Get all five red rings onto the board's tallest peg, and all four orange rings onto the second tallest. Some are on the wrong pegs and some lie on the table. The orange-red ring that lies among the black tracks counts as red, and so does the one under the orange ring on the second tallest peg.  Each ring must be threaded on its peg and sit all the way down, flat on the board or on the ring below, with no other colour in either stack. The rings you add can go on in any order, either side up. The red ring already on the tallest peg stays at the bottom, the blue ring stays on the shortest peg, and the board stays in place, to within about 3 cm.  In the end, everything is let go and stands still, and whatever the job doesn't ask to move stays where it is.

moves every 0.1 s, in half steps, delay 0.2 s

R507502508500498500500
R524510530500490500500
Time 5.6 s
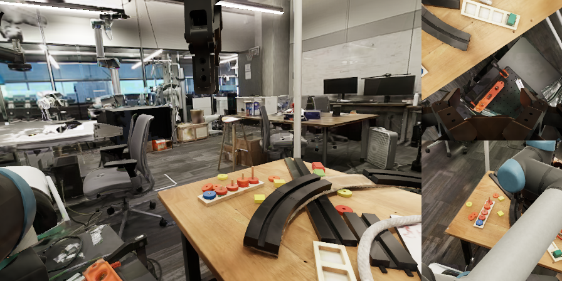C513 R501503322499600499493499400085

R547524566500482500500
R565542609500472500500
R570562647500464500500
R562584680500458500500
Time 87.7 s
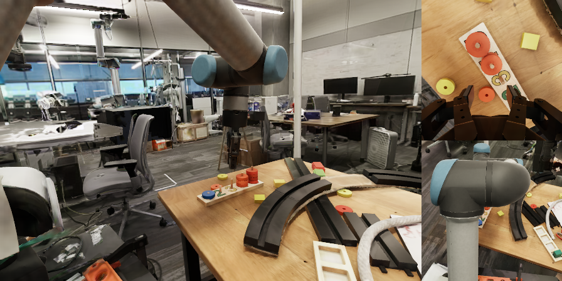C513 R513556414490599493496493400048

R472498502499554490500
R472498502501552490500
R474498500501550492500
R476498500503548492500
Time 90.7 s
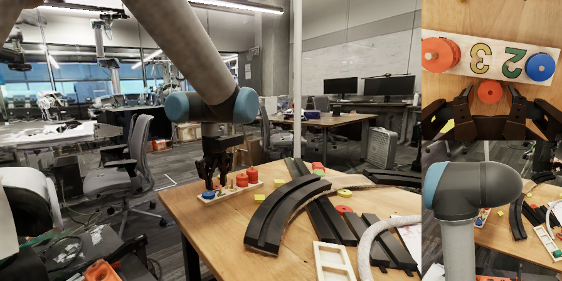C513 R502573414500600500424500435047

R500500500500500500484
R500500500500500500484
R500500500500500500484
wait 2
R500472500
R500416500
R500390500
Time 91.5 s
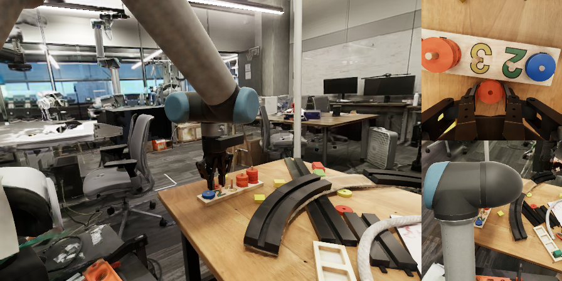C513 R502573414500600500424500435034

R500422502
R502470502
R502494502
R502494502
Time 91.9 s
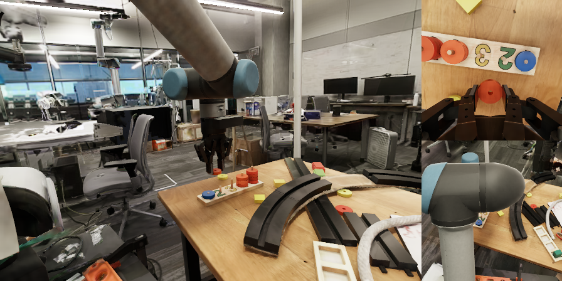C513 R502560414500600500424500435034

R500494502
R500494500
R500496500
hold
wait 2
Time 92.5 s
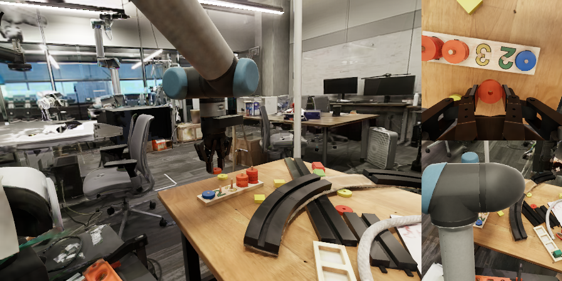C513 R502559414500600500424500435034

R502498500500498500490
R504500500500492500490
R508500499500486500490
R510500501500478500490
R514500501500472500490
R518502501498466500490
R522502498498460500490
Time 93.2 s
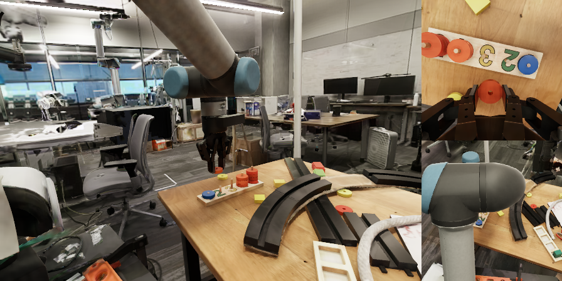C513 R503559414500600500430500428034

R524504498498456500490
R526504498500452502490
R528506498500450502490
R528504498500446502490
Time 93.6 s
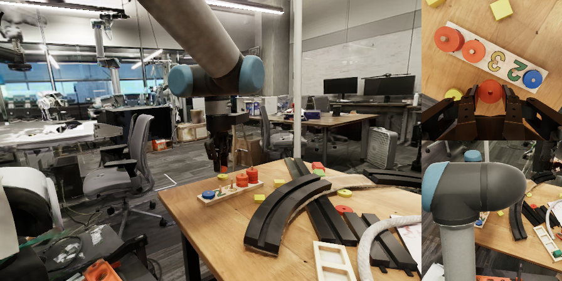C513 R507558414500600500451500413034

R528504498498444500490
R528504498498444500490
R528506498498444500490
R528506498500446502490
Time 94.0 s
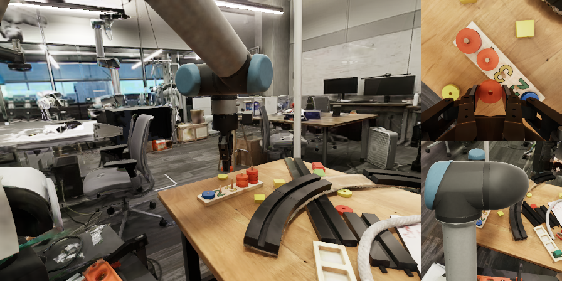C513 R511558414500600500483500401034

R528506498500446502490
R528506498500450500490
R524506498498452500490
R522506496498458500490
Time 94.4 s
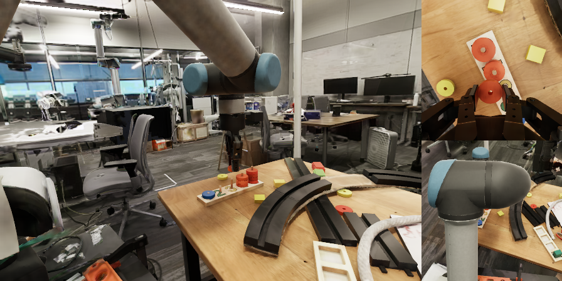C513 R516558413500600500517500402034

R520506496498462502490
R520506496500466502490
R516506499500472502490
R512506499500480500490
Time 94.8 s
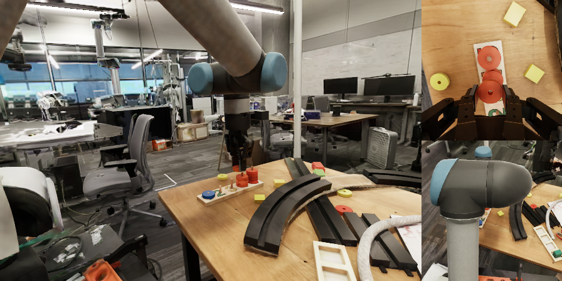C513 R520558413500600500543500410034

R506506500500488500490
R504506500
R502506500
R502506500
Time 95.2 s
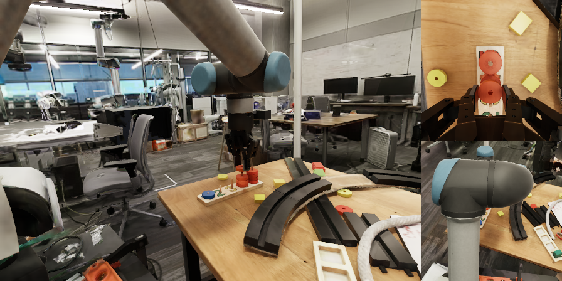C513 R522558412500600500553500415034

R500506500
R500504500
hold
hold
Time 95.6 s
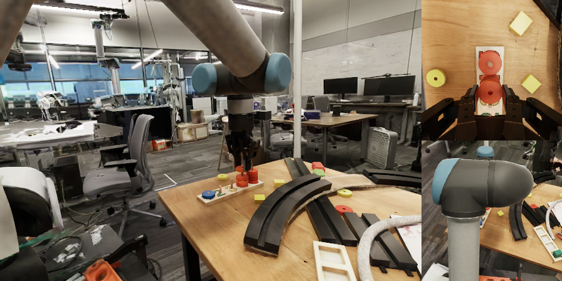C513 R522558412500600500554500416034

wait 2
R500502500
R500504500
R500506500
R500506500
R500506500
R500506500
R500508500
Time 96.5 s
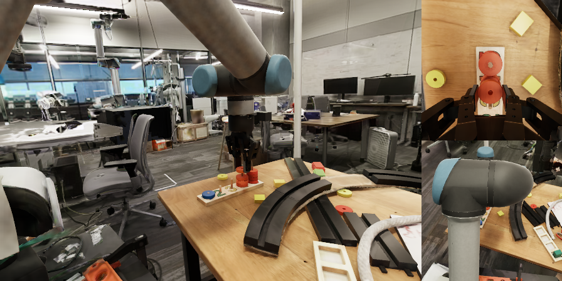C513 R522559413500600500554500416034

R500508498
R500506498
R498506498
R498506500
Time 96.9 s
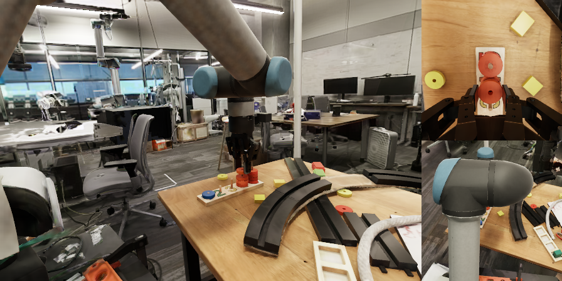C513 R522560413500600500554500416034

R498506500
R498504498
hold
hold
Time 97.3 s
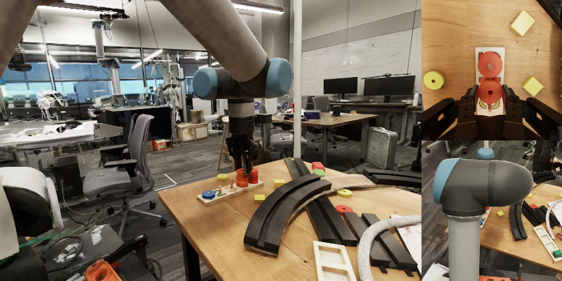C513 R522560413500600500554500416034

hold
R498502500
R498508500
R498510500
R500508500
hold
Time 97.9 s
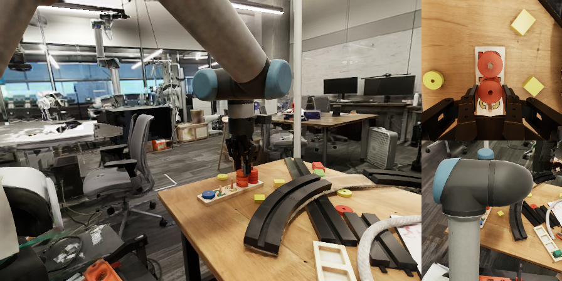C513 R522561412500600500554500416034

hold
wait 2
R500500500500500500514
R500500500500500500514
R500500500500500500514
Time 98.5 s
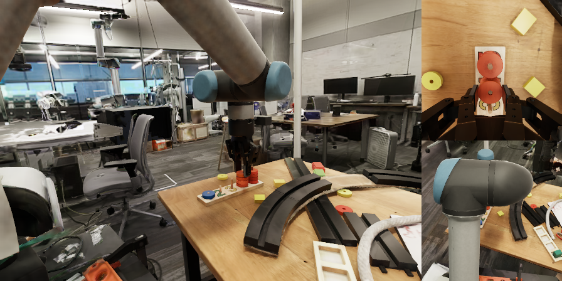C513 R522562412500600500554500416034

R500500500500500500507
hold
hold
R500488500
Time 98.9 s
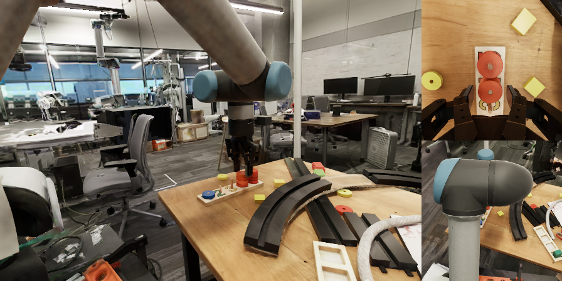C513 R522562412500600500554500416048

R500466500
R500454500
R500466502
R502484502
R502492502
R502492502
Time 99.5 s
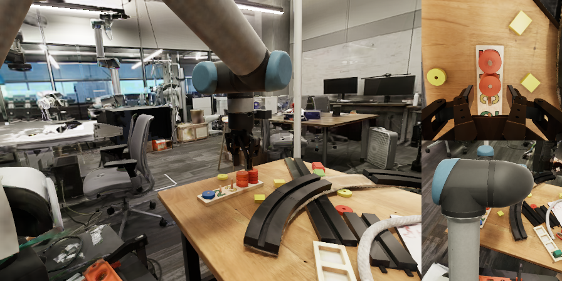C513 R522557412500600500554500416048

R500492502
R502492502
R500494502
R500496500
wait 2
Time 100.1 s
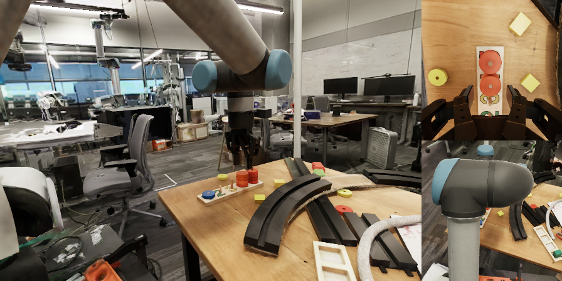C513 R522556412500600500554500416048

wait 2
R537500485
R626496440
R729494374
R678498396
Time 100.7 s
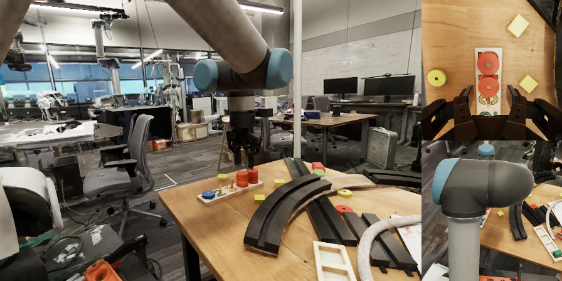C513 R526556411500600500554500416048

R686502365
R681502349
R656504365
R586506417
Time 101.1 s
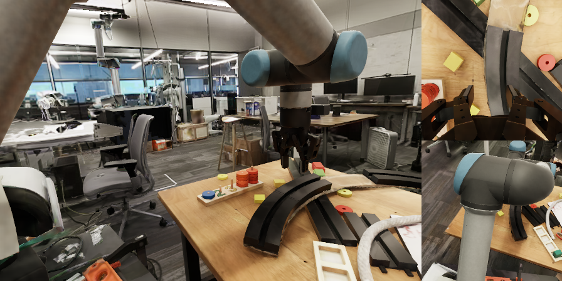C513 R561554389500600501554500416048

R528508470
R522506476
R500508498
R500508500
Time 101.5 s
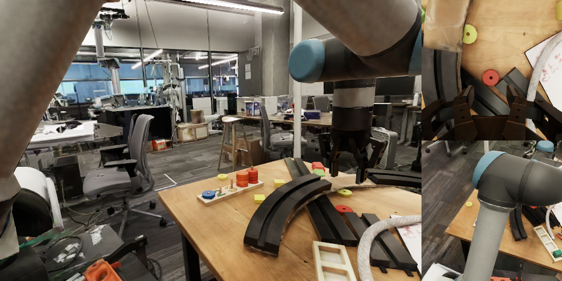C513 R578554374500600501554500416048

R500506500
hold
hold
hold
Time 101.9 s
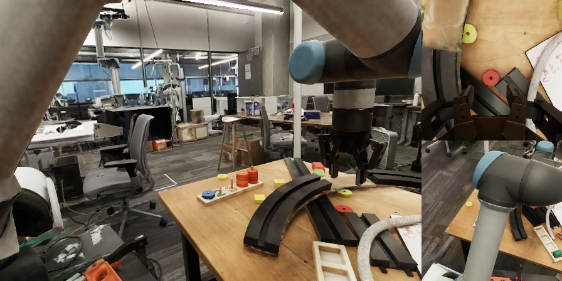C513 R578555374500600500554500416048

R508530503
R521586512500496500500
R525608514500494500500
R517572511
R504522504
hold
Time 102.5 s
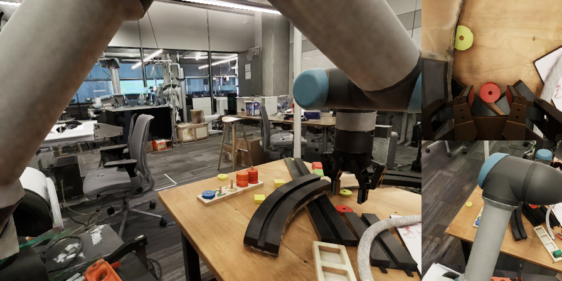C513 R581568375500600500556500417048

hold
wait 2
R500502502500500500490
R500504500500500500490
R498508500500500500491
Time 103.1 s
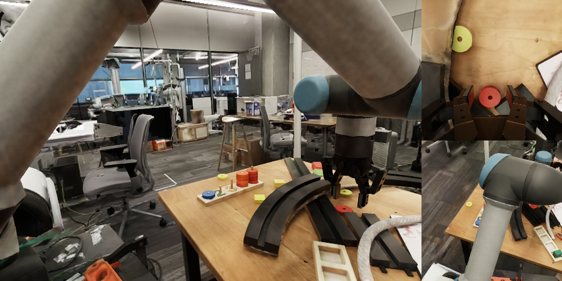C513 R581570375500600500556500417047

R498508498
R498510498
R498510498
R498510498
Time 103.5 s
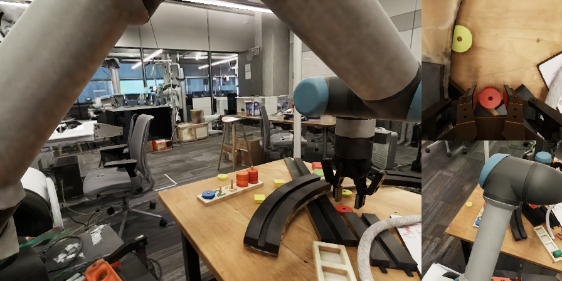C513 R581570376500600500556500417038

R498508498
R496508498
R496508496
R496510496
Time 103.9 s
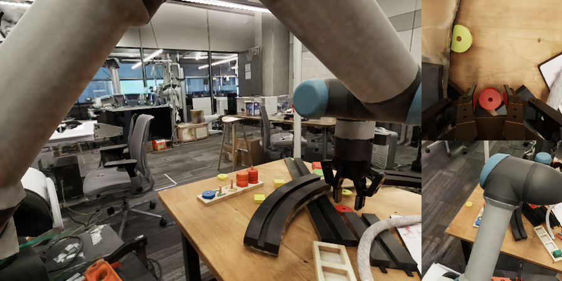C513 R581571376500600500556500417038

R496508496
R496508496
R496508496
R498506498
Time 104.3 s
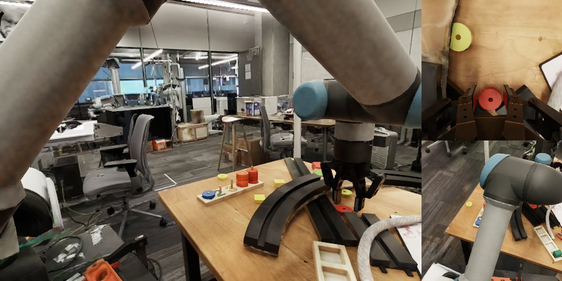C513 R580572375500600500556500417038

R496506496
R496506496
R494506494500498500500
R498502496
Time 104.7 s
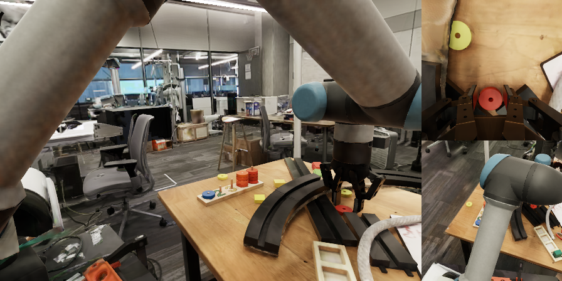C513 R580573375500600500556500417038

hold
hold
hold
hold
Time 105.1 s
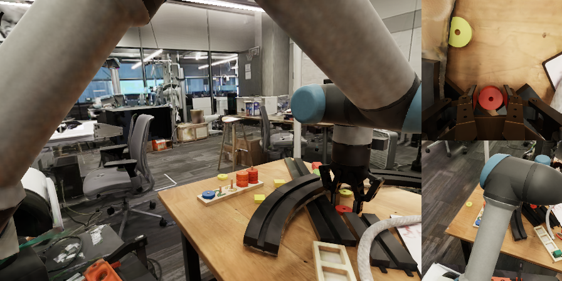C513 R579574375500600500557500418038

R500498498500500500480
R500496500500500500480
R500496500500500500481
R500498500500500500484
R500498500500500500484
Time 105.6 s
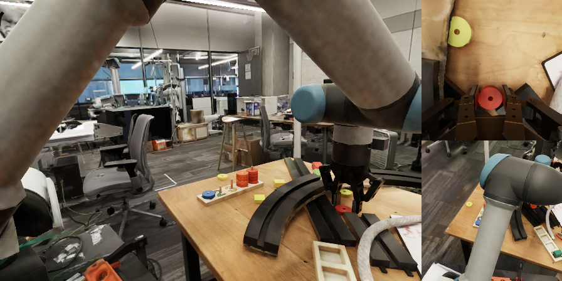C513 R579574375500600500557500418033

R500498500500500500484
R504468504
R513410507
R513386509
R509422507
R502474504
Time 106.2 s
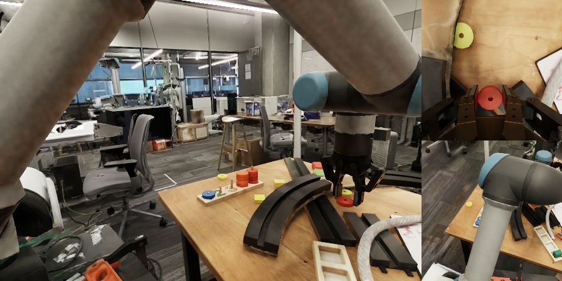C513 R580565375499600500557500418033

hold
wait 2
R482498525
R432496582500502500490
R365492651500504500490
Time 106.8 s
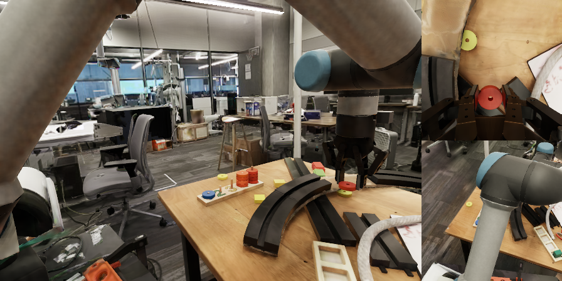C513 R581558376500600500557500418033

R308490692
R280490690500504500490
R292492657500504500490
R351494600
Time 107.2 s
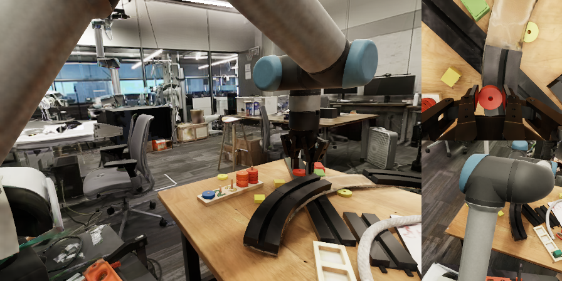C513 R556557402500600500555500417033

R429498544
R481500510
hold
hold
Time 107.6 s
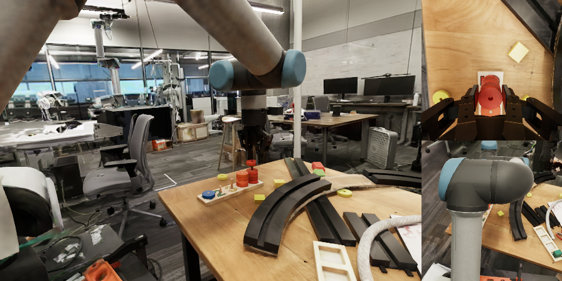C513 R533556419500600500554500416033

hold
R500504498
R500506498
R498506498
R498506498
R500508500
R500508500
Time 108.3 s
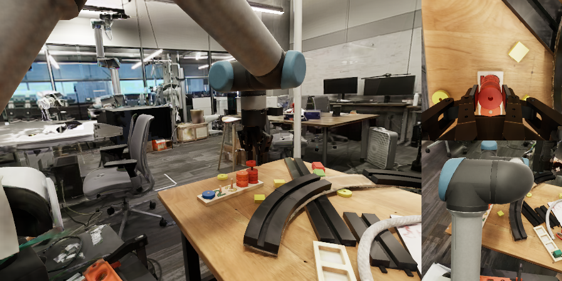C513 R532556419500600500554500416033

R500508500
R500508498
R500510500
R500510500
R500510500
R500512498
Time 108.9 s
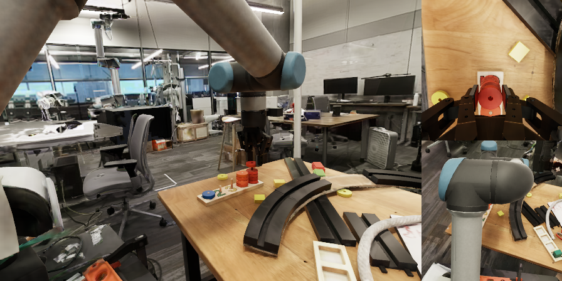C513 R532557419500600501554500416033

R500512498
R500512498
R500510500
R500510500
R500506500
